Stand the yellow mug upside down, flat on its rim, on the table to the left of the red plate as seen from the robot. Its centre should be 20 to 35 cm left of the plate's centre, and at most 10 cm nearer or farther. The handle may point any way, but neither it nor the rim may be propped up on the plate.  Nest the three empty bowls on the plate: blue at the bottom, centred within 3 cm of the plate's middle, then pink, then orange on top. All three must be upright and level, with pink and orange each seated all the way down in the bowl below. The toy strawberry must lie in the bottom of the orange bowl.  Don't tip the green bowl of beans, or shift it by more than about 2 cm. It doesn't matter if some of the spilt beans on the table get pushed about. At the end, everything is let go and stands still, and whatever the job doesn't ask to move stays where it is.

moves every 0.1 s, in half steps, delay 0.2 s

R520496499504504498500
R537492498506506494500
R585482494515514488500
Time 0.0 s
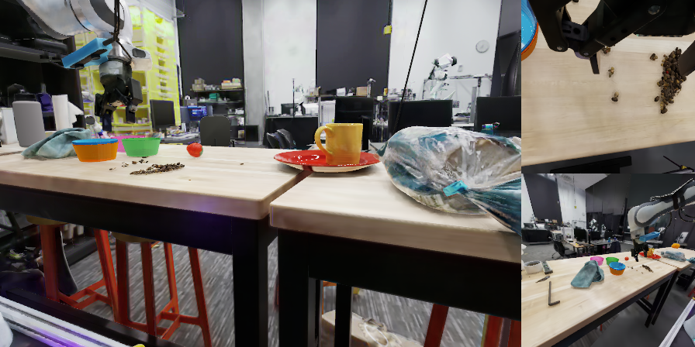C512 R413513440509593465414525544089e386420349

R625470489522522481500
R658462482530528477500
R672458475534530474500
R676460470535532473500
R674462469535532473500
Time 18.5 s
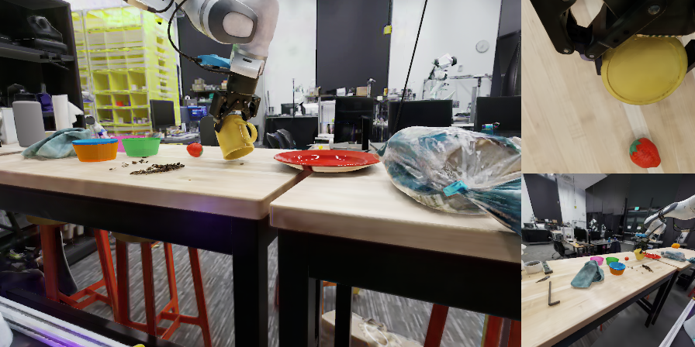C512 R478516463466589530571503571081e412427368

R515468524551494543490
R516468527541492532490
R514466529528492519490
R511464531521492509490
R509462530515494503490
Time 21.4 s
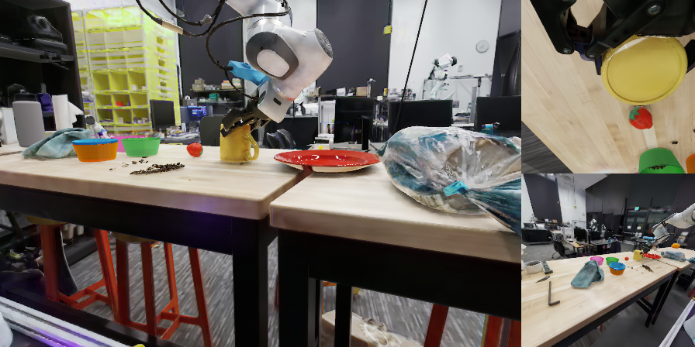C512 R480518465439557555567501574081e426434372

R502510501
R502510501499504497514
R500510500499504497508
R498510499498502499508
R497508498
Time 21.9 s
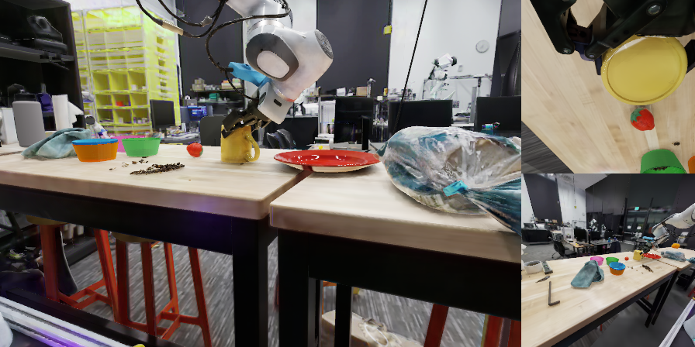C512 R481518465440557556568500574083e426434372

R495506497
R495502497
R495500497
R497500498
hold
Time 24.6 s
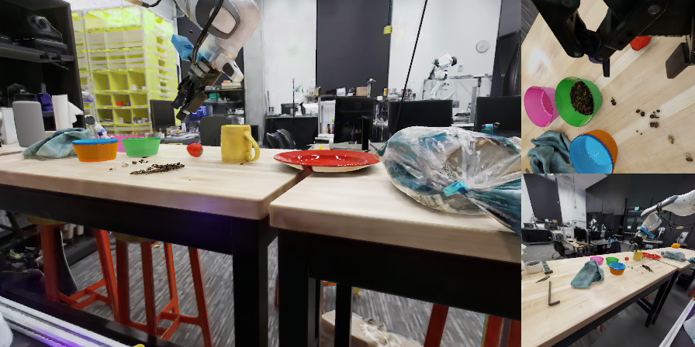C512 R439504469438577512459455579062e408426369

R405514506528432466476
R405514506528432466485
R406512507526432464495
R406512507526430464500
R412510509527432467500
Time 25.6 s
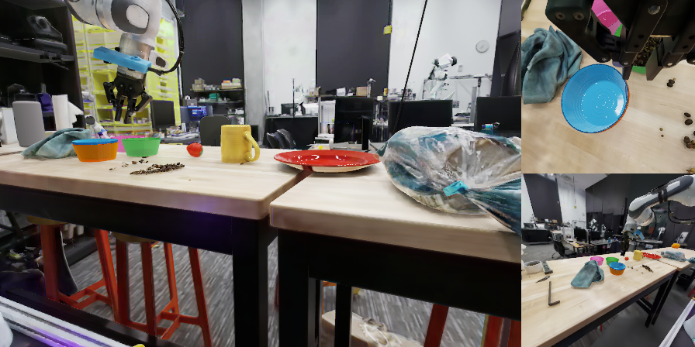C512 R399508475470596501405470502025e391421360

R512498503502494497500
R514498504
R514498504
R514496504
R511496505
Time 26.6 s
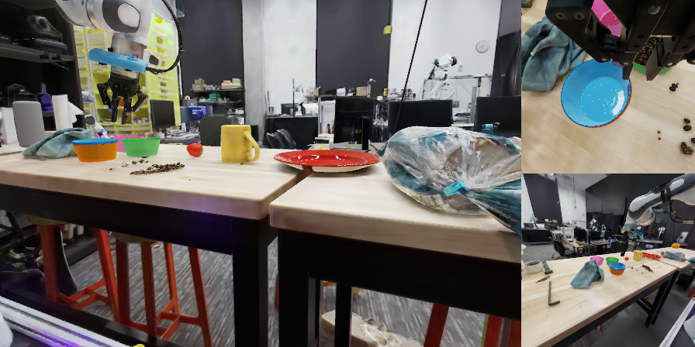C512 R398509474475597502403475494025e389421358

hold
hold
hold
hold
hold
hold
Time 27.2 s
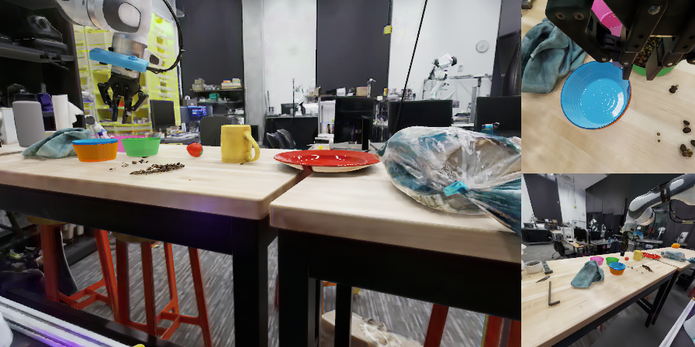C512 R398508475475597502403475493025e390421358

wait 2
R498498496
R492514497
R489528498
R482550498
R479568498
R480568501
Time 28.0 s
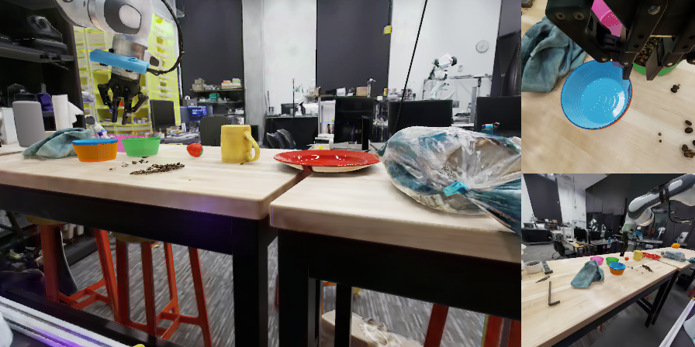C512 R398510475474597501404474493025e390421359

R483562501
R487544501
R490532501506502499500
R494520501506502499500
R494512501506502499500
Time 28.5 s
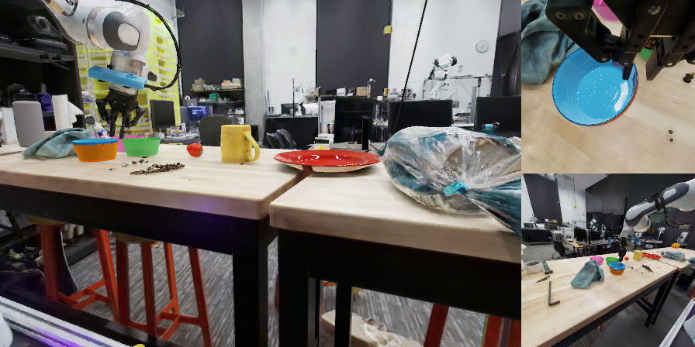C512 R395520475474597499404474493025e391422362

R496508499506502499500
R496508499
R496508499
R496508499
R495504497
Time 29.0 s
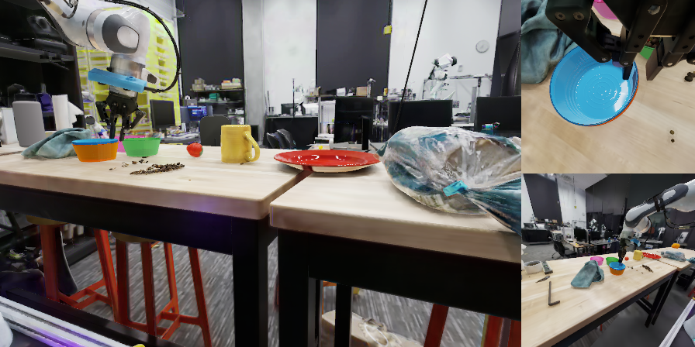C512 R395521475474597500404474493025e391422362

R495500497
R498496496502502501475
R498494496502502501475
R499494497502502501478
R499496497502502501487
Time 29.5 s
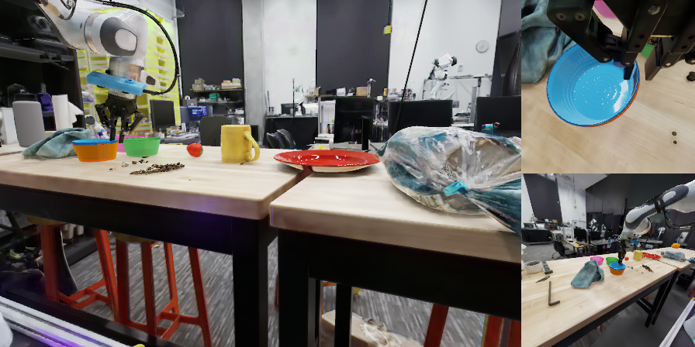C512 R395522475475597501403475493017e390422362

hold
hold
hold
hold
hold
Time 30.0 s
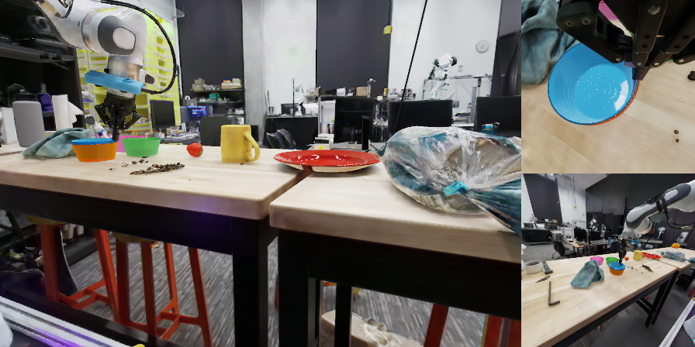C512 R394521475475597502403475494002e390421360

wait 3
R501486503
R501470503
R501438503
R500408500
R498406499
R499414497
R501446496
R501472496493502500498
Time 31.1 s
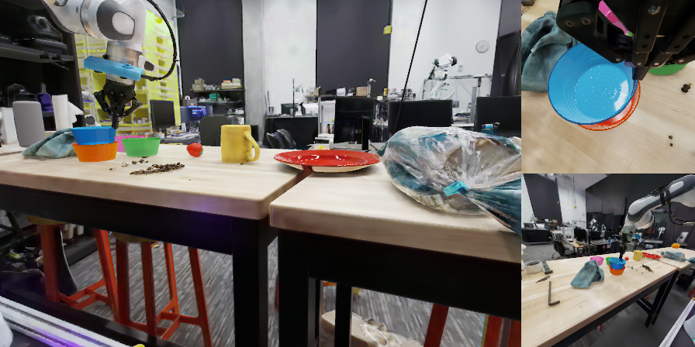C512 R394511475475597504403475492002e389421358

R501490496493502500498
R501496498493502500498
R501496498493502500498
R503496499493502500498
R503496502494502501498
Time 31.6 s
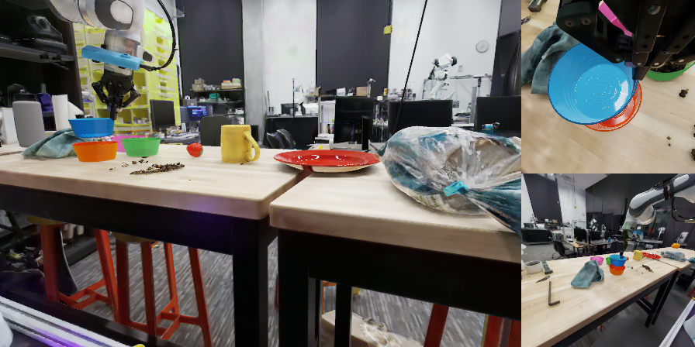C512 R394506475475597504404475492002e388420356

R505498503
R505502503
R502504504
hold
hold
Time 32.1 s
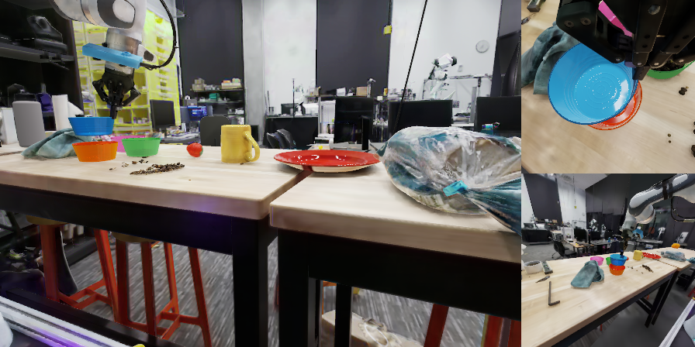C512 R394506475474596502404474493002e389421357

hold
hold
hold
hold
hold
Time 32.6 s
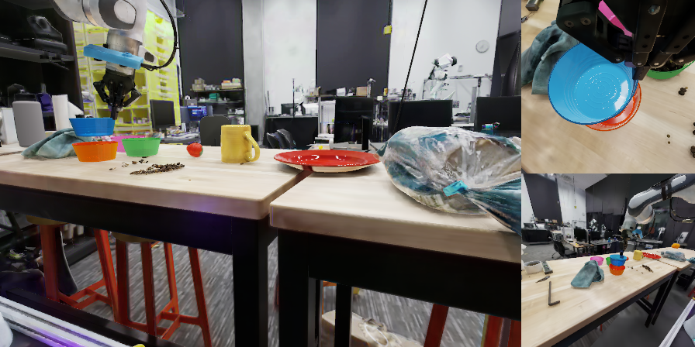C512 R394506475474597501404474493002e389421358

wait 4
R523494498501504498498
R543488497501508498498
R590476498501518498498
R628466496500524500498
R661458492500530500498
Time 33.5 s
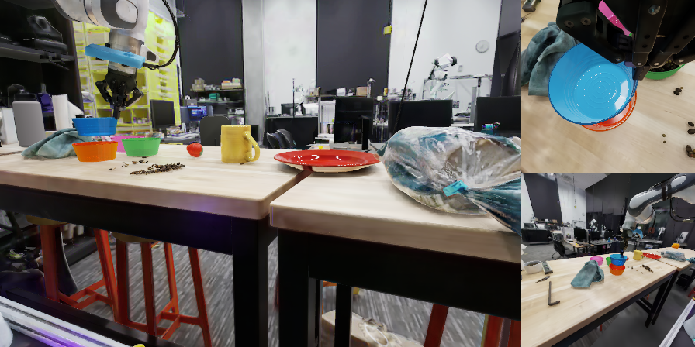C512 R398505475475597502403475495002e390421358

R680456490499532502498
R685460488499532502498
R684466487499532502498
R683472485498530503498
R682476479498530503498
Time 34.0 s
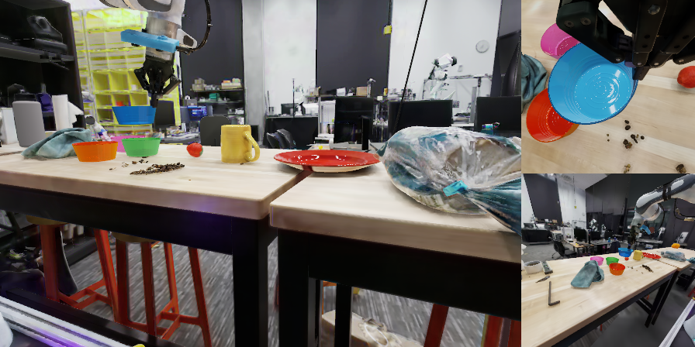C512 R429497472477597508404476515002e394421358

R684480473498530503498
R684484468499530502498
R683488463499530502498
R682490457501530503498
R681496452501530503498
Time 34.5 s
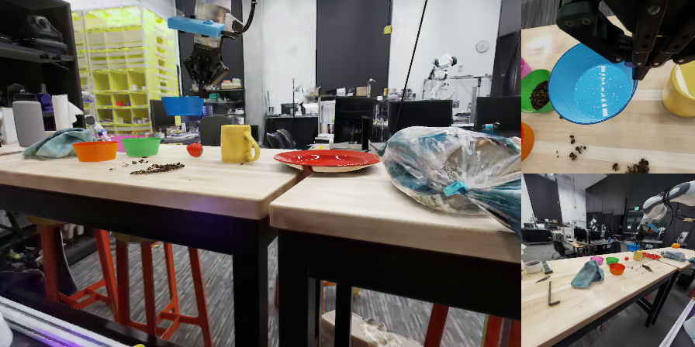C512 R463492465479597513410476535002e403423362

R680498446501530503498
R677502442499532504498
R677504440501532506498
R675506439502534504498
R673508437504536505498
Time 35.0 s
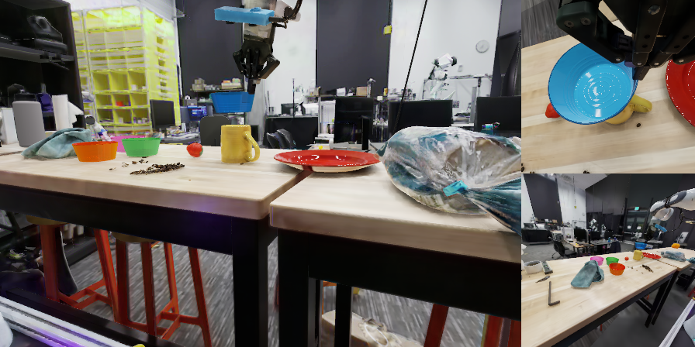C512 R497491451483597516419477555002e414427366

R670522435506538506498
R668536434506538506498
R659556437506536506498
R652572440506536506498
R621568458507528504498
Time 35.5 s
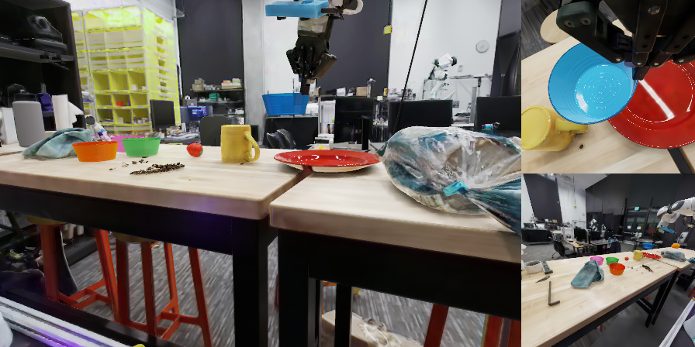C512 R529493435488597519435478573002e429435369

R595556472505522503498
R561532495506514502498
R535514509507508500498
R519502515507504500498
R513500513509502501498
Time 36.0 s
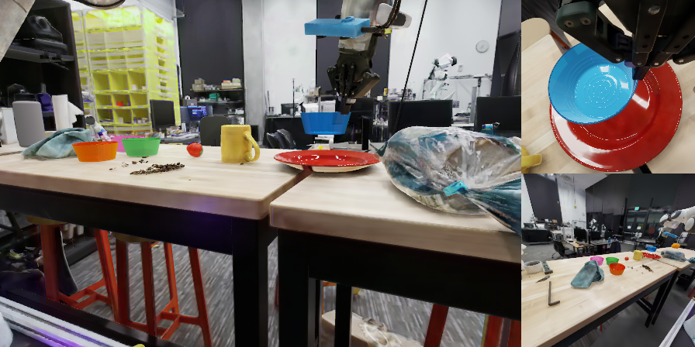C512 R547504425489597520447478582002e441444370

R509502511509502501498
R508506510508502503498
R508508506506500502498
R508506503
R505504503
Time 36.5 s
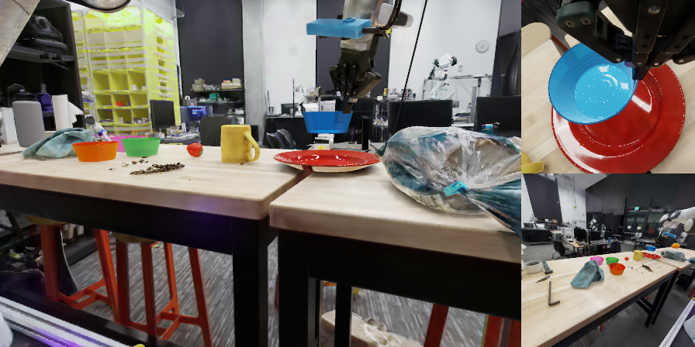C512 R548503426490597522448476582002e442445371

R501500503
hold
hold
hold
hold
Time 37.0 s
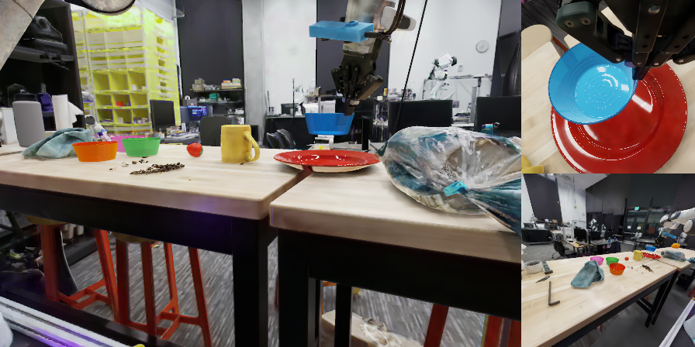C512 R549504426489597523449475582002e444446371

hold
hold
hold
hold
hold
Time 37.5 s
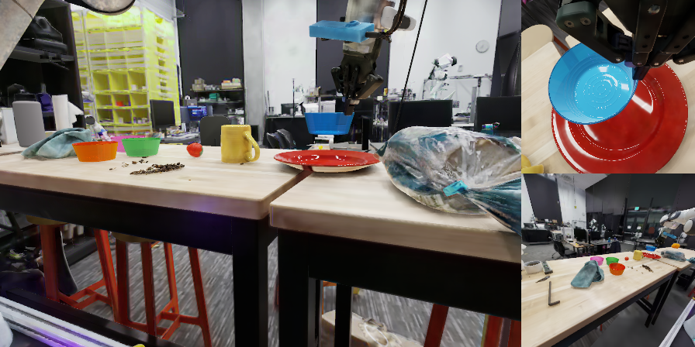C512 R549504427489597523448475582002e444446371

R493516496
R490530493
R488558492
R486578493
R484578494
R482570495
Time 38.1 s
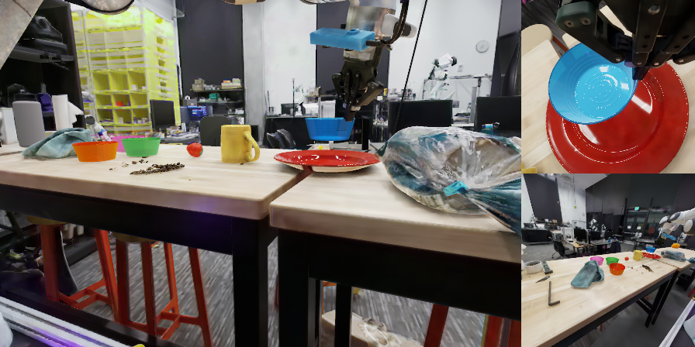C512 R550509426490597524448475582002e443446371

R483552496
R485538497
R487524498
R487516498
R488508499
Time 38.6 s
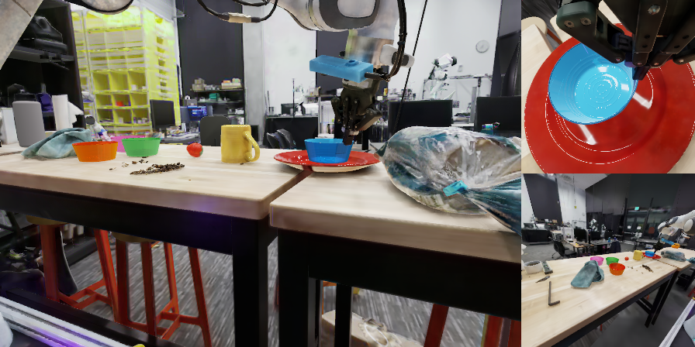C512 R549521426489597523448475582002e443446371

R488502499
R488500499
R488502499
R490500501500502500523
R490500501500500500523
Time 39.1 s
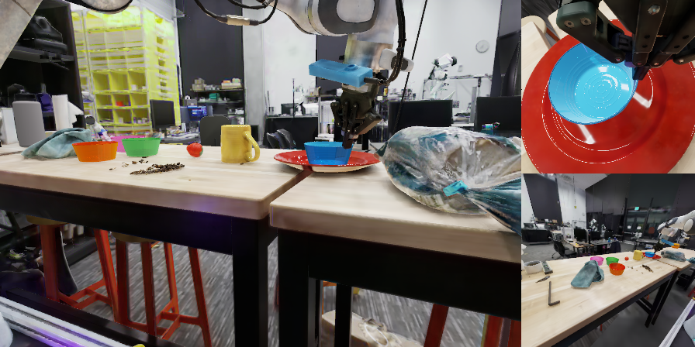C512 R549523426489597523448475582002e443446371

R491500499499500502521
R497500498500502500512
hold
hold
hold
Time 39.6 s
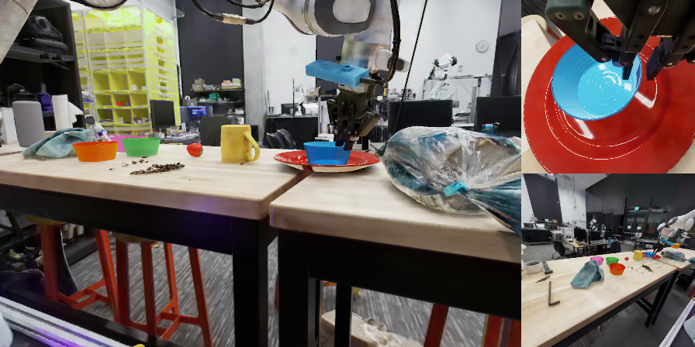C512 R547523426489597523448474582025e442445371

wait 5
R503480499
R502462497
R487440506500496500500
R468426515499490502500
R426434542498480503500
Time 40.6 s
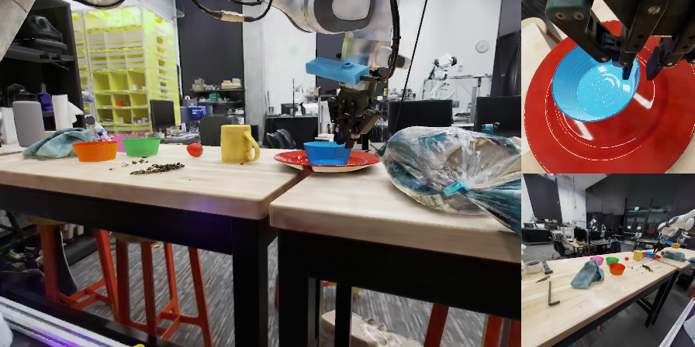C512 R548521426490597524448475582025e441444371

R392450565498470503500
R363466584496462502500
R342480590494458501500
R334482587496456499500
R335482583497456498500
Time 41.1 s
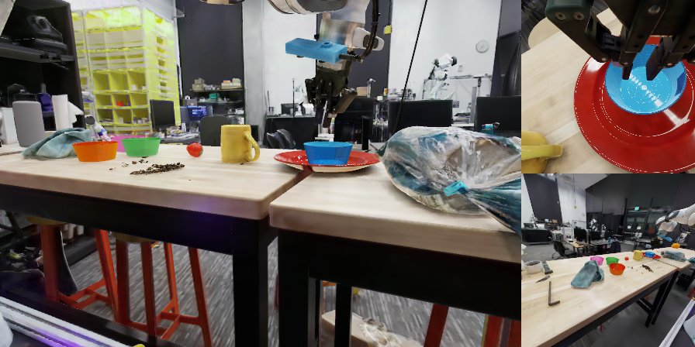C512 R534510438487596525438473573025e433438371

R340480579498456496500
R344480579496456495500
R349480580496456495500
R352480582497456493500
R354484583497458493500
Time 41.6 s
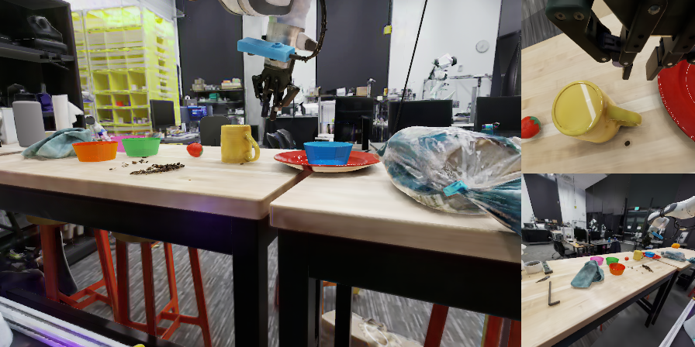C512 R502506458479596520421472554025e421431372

R357488582499460494500
R360494585499462494500
R363498587499466494500
R364506590497470493500
R364512592497474493500
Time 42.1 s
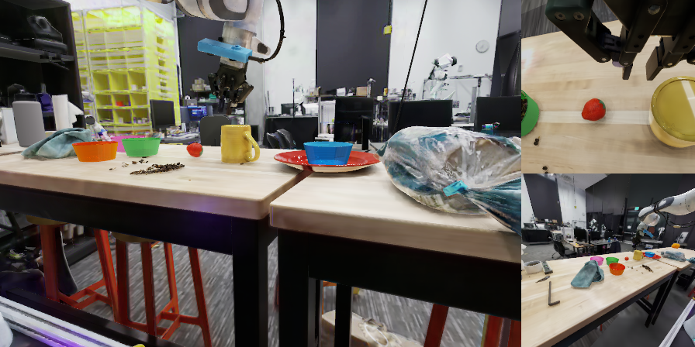C512 R471503477475596515410471532025e413429374

R367516596497478493500
R369520600497480493500
R373524605497482493500
R375522612499482494500
R377520617499482494500
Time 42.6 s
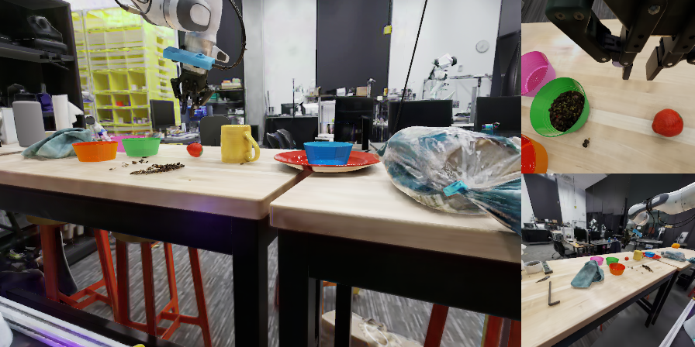C512 R441505494474596511405472515025e407430379

R379520621501482496500
R383518622501484496500
R389518621499486497500
R417514603499490497500
R442512584498492496500
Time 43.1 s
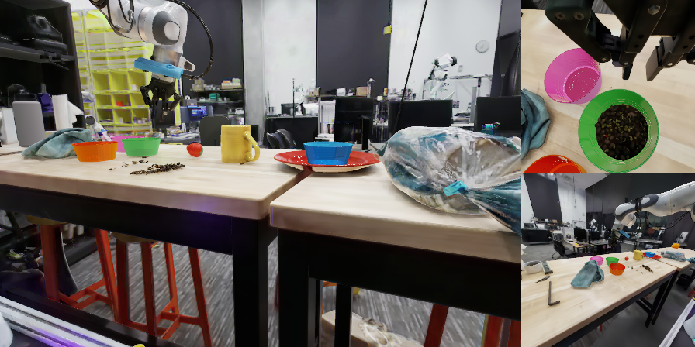C512 R412509512474596508404473501025e404435389

R481506554
R507500533
R520496520
R523496513
R522496510
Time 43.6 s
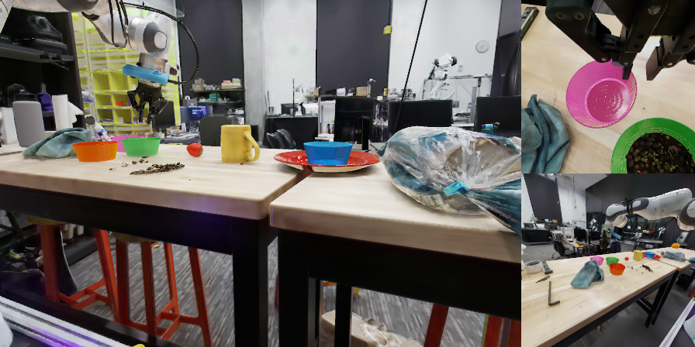C512 R399511523474596507403474495025e402442399

R522498507
R518498509
R512494508
R506494506
R501494503
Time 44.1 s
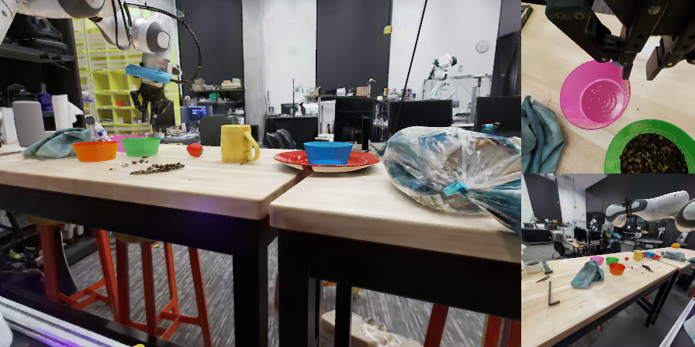C512 R401511524475597506403475497025e403444401

R497494501
R497498498
hold
hold
hold
